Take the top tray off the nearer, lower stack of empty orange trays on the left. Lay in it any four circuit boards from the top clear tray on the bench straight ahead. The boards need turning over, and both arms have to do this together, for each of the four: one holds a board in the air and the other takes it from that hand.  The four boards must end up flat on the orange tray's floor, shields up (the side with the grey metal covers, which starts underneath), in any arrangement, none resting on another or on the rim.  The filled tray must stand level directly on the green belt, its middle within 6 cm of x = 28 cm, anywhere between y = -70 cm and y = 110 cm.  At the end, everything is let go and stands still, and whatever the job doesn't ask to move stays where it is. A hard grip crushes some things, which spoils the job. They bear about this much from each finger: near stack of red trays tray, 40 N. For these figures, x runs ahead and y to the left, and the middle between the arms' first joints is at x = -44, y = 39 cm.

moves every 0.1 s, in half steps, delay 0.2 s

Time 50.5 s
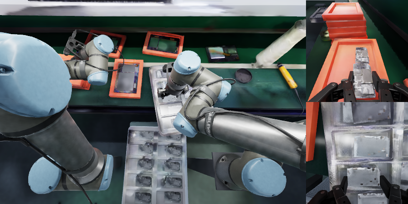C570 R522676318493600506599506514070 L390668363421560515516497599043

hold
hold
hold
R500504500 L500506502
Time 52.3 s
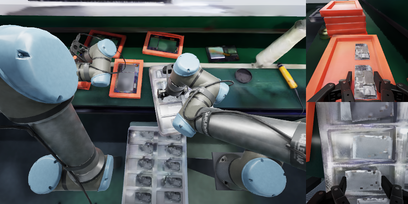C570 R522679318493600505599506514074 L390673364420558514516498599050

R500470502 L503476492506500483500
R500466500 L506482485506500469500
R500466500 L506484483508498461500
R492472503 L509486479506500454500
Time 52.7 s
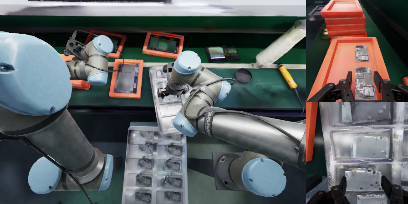C570 R522677318493600505599506514074 L391669363422561515516496599050

R485476504499500504490 L509486479506500454500
R477486507499502506490 L509484479502502454513
R473492506499502508490 L509482479502502454513
R468496512501502508490 L509480479502502454513
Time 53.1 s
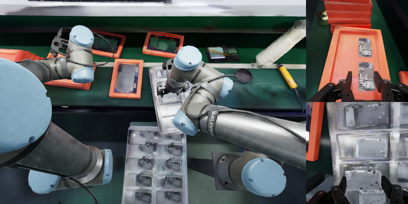C570 R521671318492600505599507514074 L392667360444581518513487598050

R468498510501502508490 L509480479502502456500
R468498510499502508490 L511480479500502456500
R469498508499502508490 L511480479498502455500
R468496510499502508490 L511476481498502453500
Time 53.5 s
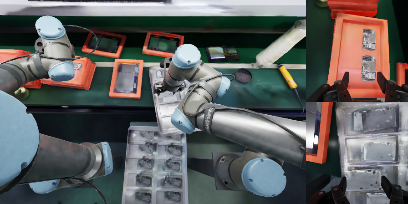C570 R517671320488599506599511513074 L394664356466592519509483598063

R468498510501502508490 L509476481498502455500
R466496509499502510490 L509474481498502455500
R468498510499502510490 L509474481498502455500
R468496510499502508490 L509472481498502455500
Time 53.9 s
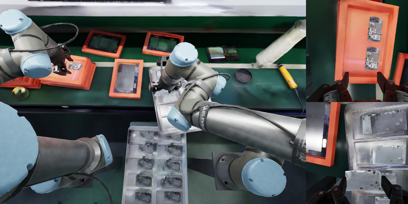C570 R510670322482598506598517512074 L397660352498599517505483598063

R468498510501502508490 L509474481496502455500
R468496510501502508490 L509474481496502455500
R468498510501502508490 L507474481494502455500
R470498510499502508490 L507474481496500457500
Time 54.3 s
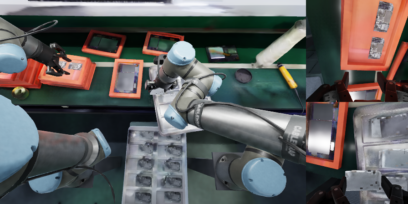C570 R505670323477597506597522510074 L399655348526595514501485599063

R471498508499502508490 L506476483495500461500
R479498505499502506490 L506484489498500471500
R481498505499502504490 L503486490497502475500
R481498505499502504490 L503486490497500475500
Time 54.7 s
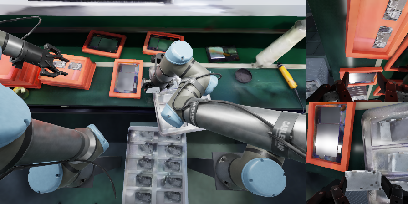C570 R500669325473596506596527509074 L400650344550586511497489599063

R479498507499502506490 L504482488496500473500
R485498504 L501488494497500481500
R483492504 L503484490497500477500
R481486505 L504480486497500467500
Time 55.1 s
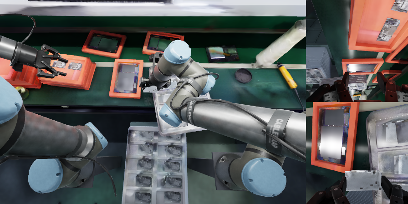C570 R497669326470595506595529508074 L402648342563577509496492600063

R483488504 L504484488498500473500
R485488504 L501484490496500473500
R483484506 L506482487494498469500
R481482507 L504478486495498465500
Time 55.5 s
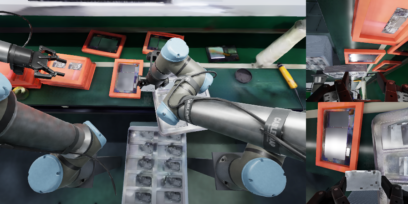C570 R494667327470595506595530508074 L403644340575565507495496600063

R485486504 L503484490498498473500
R494494501 L501492496500500488500
R496496501
hold
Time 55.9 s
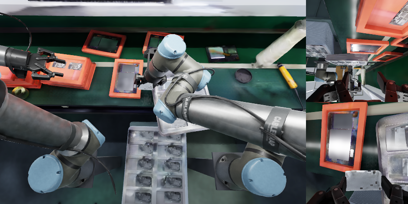C570 R491665328470595506595530508074 L404641338586551506493500600063

hold
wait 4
R483496504499500506490
R437486515500502516490
R374470533500504532490
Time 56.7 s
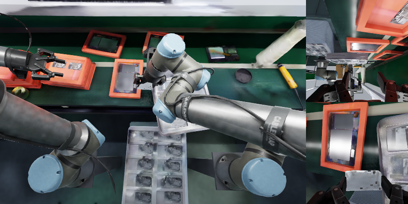C570 R491664328469595506595530508074 L404641338586550506493500600063

R316456545498506544490
R281446548494506556490
R266442542491502561490
R271442533491498563490
